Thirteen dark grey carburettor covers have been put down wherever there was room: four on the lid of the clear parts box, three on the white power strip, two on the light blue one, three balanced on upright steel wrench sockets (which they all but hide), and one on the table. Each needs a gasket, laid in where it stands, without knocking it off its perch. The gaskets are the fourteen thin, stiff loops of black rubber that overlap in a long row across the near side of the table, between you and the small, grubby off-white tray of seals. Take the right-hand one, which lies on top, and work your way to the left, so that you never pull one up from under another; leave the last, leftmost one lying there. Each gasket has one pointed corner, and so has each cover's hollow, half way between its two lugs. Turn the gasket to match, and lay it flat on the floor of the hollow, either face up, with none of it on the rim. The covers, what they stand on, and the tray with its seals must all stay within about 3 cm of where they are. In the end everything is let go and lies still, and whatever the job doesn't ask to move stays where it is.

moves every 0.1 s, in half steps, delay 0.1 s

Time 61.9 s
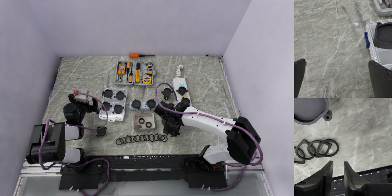C558 R532725333507598521594501467016 L422716384513518598599507486089

R510532499506506494500
R511534497506506494500
R512530495506506494500
R513524498506504494500
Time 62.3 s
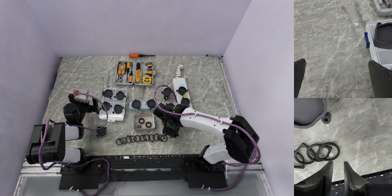C558 R531728332507597521593501464016 L422716384513518598599507486089

R514518499506502494500
R515516501504502493500
R516516500504502493500
R517516498504500493500
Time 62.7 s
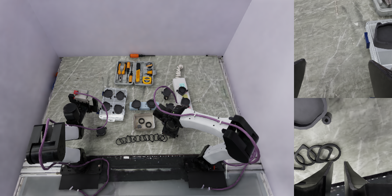C558 R531729333508597522593501463016 L422716384513518598599507486089

R514512499503500495500
R509506500
hold
hold
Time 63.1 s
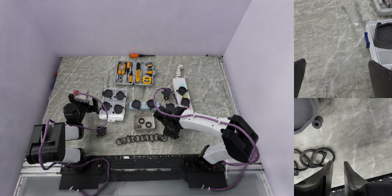C558 R533731332510597523593499463016 L422716384513518598599507486089

hold
hold
hold
R497500494500512500500
R494502490500524500500
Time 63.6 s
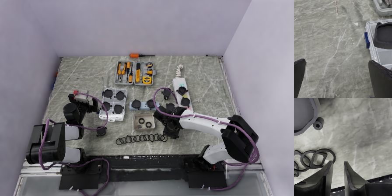C558 R533731332510597523593499463016 L422716384513518598599507486089

R492502486500534500500
R493504483498540499500
R496506482497544496500
R496504482497548496500
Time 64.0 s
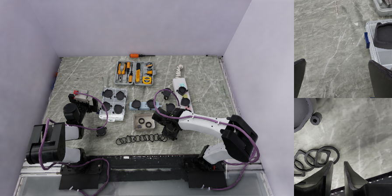C558 R531731331512597523586501449016 L422716384513518598599507486089

R498502487497536496500
R498498495497524496500
R500494500499514497500
R500494500499508497500
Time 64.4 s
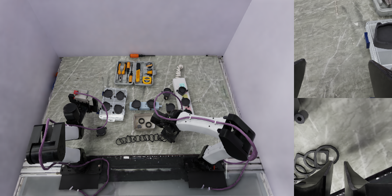C558 R530733329515597521578501438016 L422716384513518598599507486089

R499492502
R499492502
R497492501
R497494501
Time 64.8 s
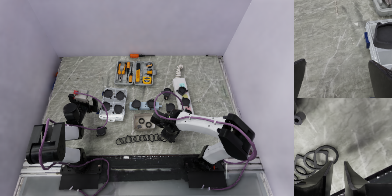C558 R530732329516597520577500436016 L422716384513518598599507486089

hold
hold
hold
hold
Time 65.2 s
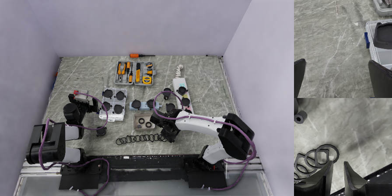C558 R530732329517597520577500436016 L422716384513518598599507486089

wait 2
R499508502
R500514504
R500516504
R501520503
R504524502
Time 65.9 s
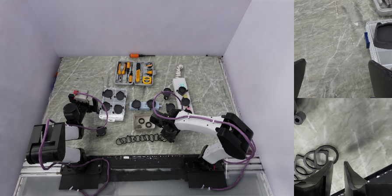C558 R530732329518596520577499436016 L422716384513518598599507486089

R504522500
R508520498
R511516497
R511516497
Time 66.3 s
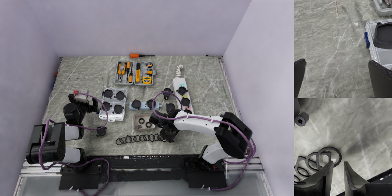C558 R529733330517597520577500436016 L422716384513518598599507486089

R511516497
R509516496
R504514497
R502510501
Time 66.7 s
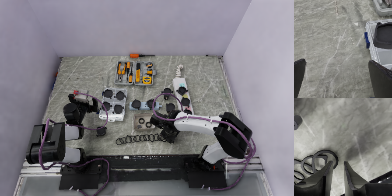C558 R530735329517596520577499436016 L422716384513518598599507486089

R500508500
R500504500
R500502500
hold
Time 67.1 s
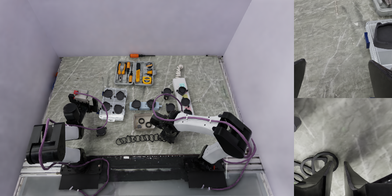C558 R530736329517597520577500436016 L422716384513518598599507486089

hold
R503502499498498499484
R503502499498498499484
R503502499498498499490
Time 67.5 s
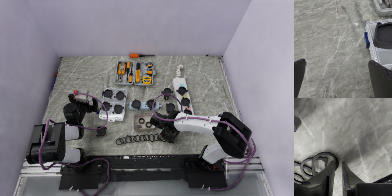C558 R530736329517597520577500436003 L422716384513518598599507486089

hold
hold
hold
hold
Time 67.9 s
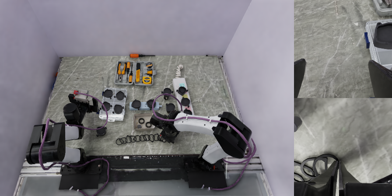C558 R530736329517597520578500437003 L422716384513518598599507486089

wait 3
R503488499
R503474499
R510448515496500495498
R518422530495498493498
R527400560494496490498
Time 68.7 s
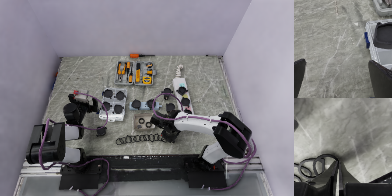C558 R532733331520596518577496436003 L422716384513518598599507486089

R541396575492492486498
R556414574490488481498
R561436567489486478498
R556452556489484478498
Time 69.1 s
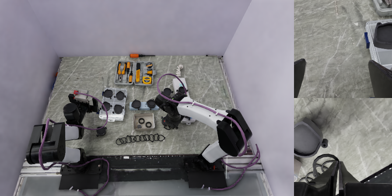C558 R538721344524596515576491435003 L422716384513518598599507486089

R554458559490484481498
R551458569493484483498
R549462572494486485498
R550466575495486484498
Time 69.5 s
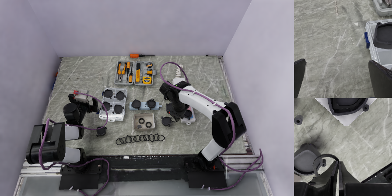C558 R546718354532594510577481439003 L422716384513518598599507486089

R551470578495486484498
R548472574495486484498
R551476578497488485498
R549480577497488485498
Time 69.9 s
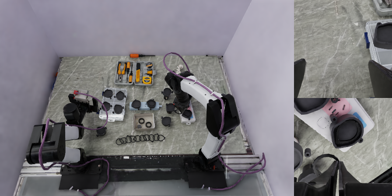C558 R553717365538592507577473443003 L422716384513518598599507486089

R546482575499488486498
R533482557500490488498
R527482547501490489498
R524482540503492490498
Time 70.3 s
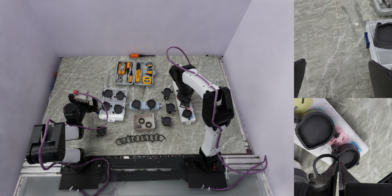C558 R559718374542591505578467446003 L422716384513518598599507486089

R523484542503494490498
R521486541502496492498
R517486536504496493498
R512484532506496494498
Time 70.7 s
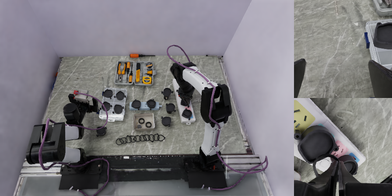C558 R562720379545589504577463449003 L422716384513518598599507486089

R512480527506496494498
R511480531507498495498
R510482533507498495498
R510482528505498496499
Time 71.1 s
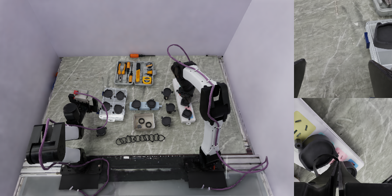C558 R564720381546588504577462450003 L422716384513518598599507486089

R505482523506498497498
R504480518506500497498
R501478514506500497498
R501478514508500498498
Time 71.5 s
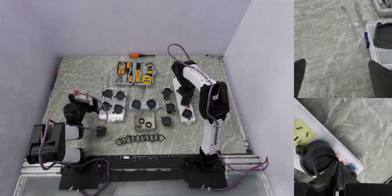C558 R565720382547588503577461450003 L422716384513518598599507486089

R501478514508500498498
R500478513508500498499
R500480513507500499499
R500484509
R499490502
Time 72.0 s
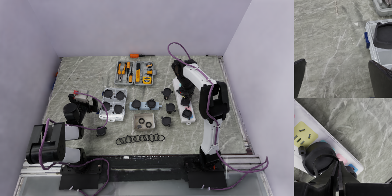C558 R565719384548588506577462449003 L422716384513518598599507486089

R500494500
R498494499
R498496499
R499496502
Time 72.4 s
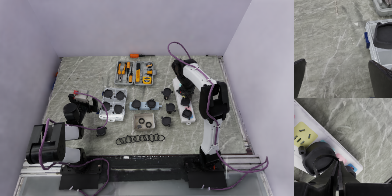C558 R565718383548588506577461450003 L422716384513518598599507486089

R499496502
R499496502
R499496502
R499496502
R499496502
R499496502
R499496502
R499496502
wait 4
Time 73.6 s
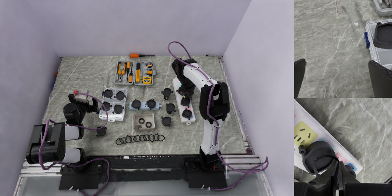C558 R565718384548588506577462449003 L422716384513518598599507486089

hold
R494502494501502498499
R489502492502504496499
R489510492
R492518493
R495520493
R496526491
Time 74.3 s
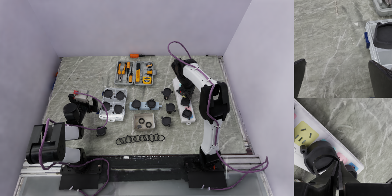C558 R564718384548588506576462448003 L422716384513518598599507486089

R496530491
R496530491
R497532494
R497528494
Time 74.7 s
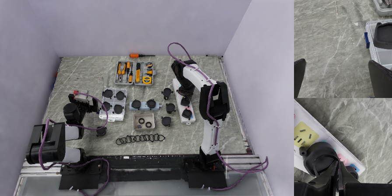C558 R565720383548588506576462447003 L422716384513518598599507486089

R497524494
R497522494
R496522491
R496520491
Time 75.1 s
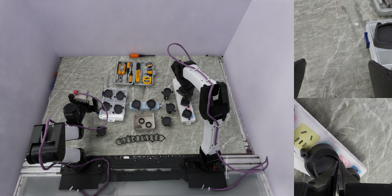C558 R564720384548588507576463447003 L422716384513518598599507486089

R497520489
R495518493
R494514499
R496510503
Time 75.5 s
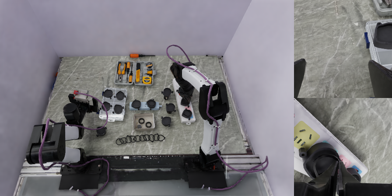C558 R564722382549587507576462447003 L422716384513518598599507486089

R499510502
R501510503
R499510502
R500510500
R500508500
R500508500
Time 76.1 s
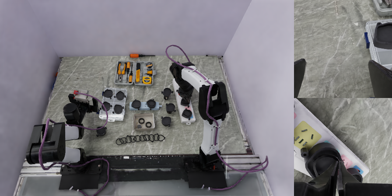C558 R564722383549587506575461447003 L422716384513518598599507486089

R499504502
hold
R499496502
R499496502
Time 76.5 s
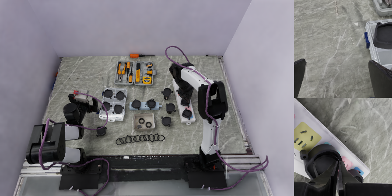C558 R564723383549587506575460447003 L422716384513518598599507486089

R499496502
R499496502
R498496504
R499496502
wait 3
R500500500502500501514
R500500500502500501511
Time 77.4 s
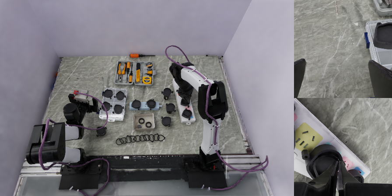C558 R563723383549587506575461447003 L422716384513518598599507486089

R500500500500500500509
hold
hold
hold
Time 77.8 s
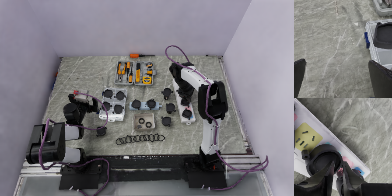C558 R563723383549587506575461447013 L422716384513518598599507486089

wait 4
R500478500
R500456500
R490454490503488504500
R479460480502476505500
R469472460500460509500
R460478453500450512500
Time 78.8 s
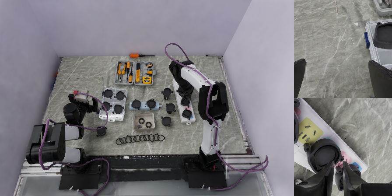C558 R561718381548587510579461452013 L422716384513518598599507486089

R455486453501444514500
R450492459502442517500
R446498461501442519500
R443502462501442519500
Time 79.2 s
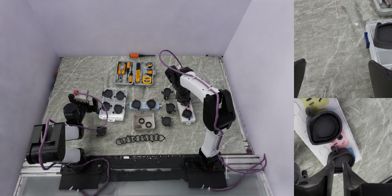C558 R556716373541589521590464474013 L422716384513518598599507486089

R443504462500440521500
R441504461500440521500
R441504461498440520500
R440504463498440520500
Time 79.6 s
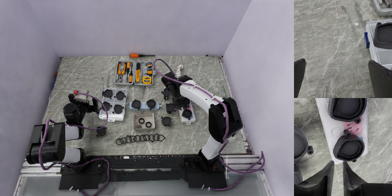C558 R549716366529591529595470500013 L422716384513518598599507486089

R440506460496440520500
R441508459496440520500
R440510456494438519500
R440510456494438519500
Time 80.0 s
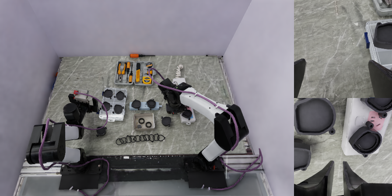C558 R542717359515593533593476526013 L422716384513518598599507486089

R440512456492438519500
R440512456492438519500
R440514456490438518500
R439516453490438518500
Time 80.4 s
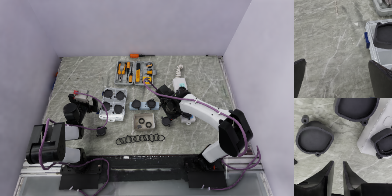C558 R536719352502595531584481551013 L422716384513518598599507486089

R439518453489438519500
R440518451488438518500
R440520451488438518504
R439522453489438517500
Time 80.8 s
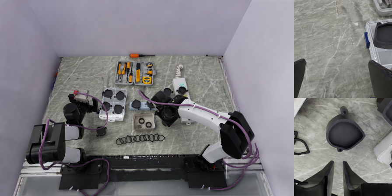C558 R529721345491597524568488573013 L422716384513518598599507486089

R453518465491454516500
R458520468491456513500
R462522473491460513500
R463526471492460511500
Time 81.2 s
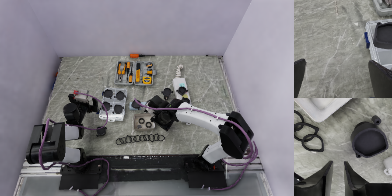C558 R525723341485597519552492585016 L422716384513518598599507486089

R469526474490468510500
R474528481491472509500
R478530486491474509500
R479532484491474509500
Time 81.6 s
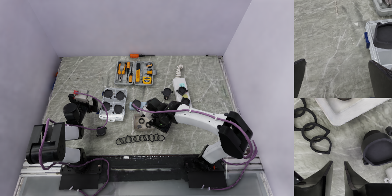C558 R522725339481597515542494590016 L422716384513518598599507486089

R480532482491472509500
R479530484491472509500
R477530483491472509500
R481526485492478507500
